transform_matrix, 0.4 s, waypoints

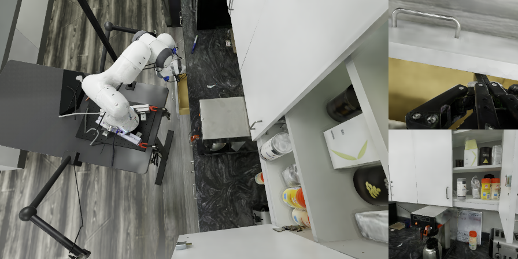R 184 513 -60, 10 -6 -99, -41 91 -9, 0. Camera 491 -353 1421, -6 30 -95, 98 19 0
matrix: -0.905 -0.412 0.103 0.184 -0.419 0.906 -0.056 0.513 -0.070 -0.093 -0.993 -0.060; gripper: 0.000

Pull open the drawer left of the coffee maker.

matrix: -0.881 -0.473 -0.034 0.109 -0.470 0.880 -0.072 0.487 0.064 -0.048 -0.997 -0.059
